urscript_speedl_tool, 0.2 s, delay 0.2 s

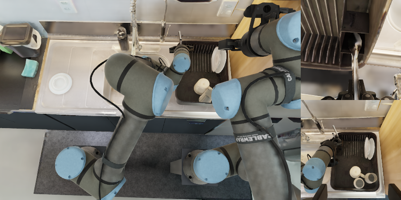R 284 606 385, 0 89 46, 100 1 -3, 88. L 167 1025 660, 10 70 71, -99 13 1, 9. Camera 1204, -1 95 31, 100 1 0

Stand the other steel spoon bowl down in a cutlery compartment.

speedl(in_tool([0.000, 0.000, 0.000, 0.00, 0.00, 0.00]), a=5) # right
rq_move(0) # right
speedl(in_tool([0.015, 0.002, 0.014, 0.00, 0.00, 0.00]), a=5) # left
rq_move(255) # left
